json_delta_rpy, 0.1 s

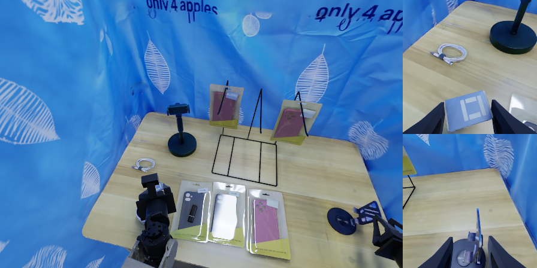R 336 -434 149, 93 -20 -32, -25 -96 -12, 36. L 447 206 104, 85 22 -48, 25 -97 1, 46. Base. Camera 159 60 708, 66 0 -75, 1 -100 0

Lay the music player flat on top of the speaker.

{"left": {"position": {"x": -10.5, "y": 6.3, "z": -2.6}, "rotation": {"roll": 0.0, "pitch": 0.9, "yaw": 0.4}, "grip": 0.01}}
